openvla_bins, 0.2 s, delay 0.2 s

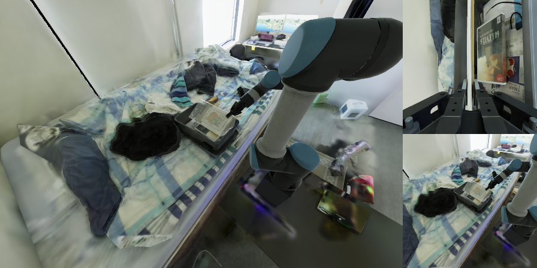R 167 -110 836, -75 64 13, 38 27 88, 8. Camera 769, -4 -65 -76

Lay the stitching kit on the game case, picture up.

128 128 128 129 128 128 1
